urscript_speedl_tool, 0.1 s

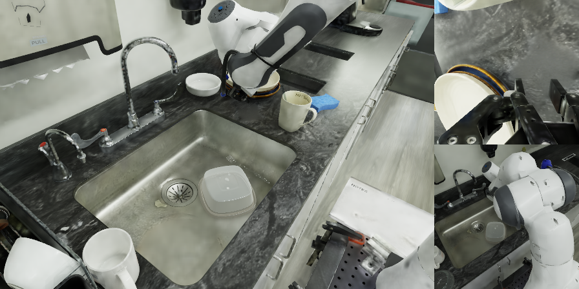R 133 458 810, 34 85 40, -67 52 -53, 34. Camera 542, 3 64 77, 100 -5 0

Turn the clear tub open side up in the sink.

speedl(in_tool([0.084, 0.040, 0.011, -0.14, 0.29, 0.64]), a=5)
rq_move(138)
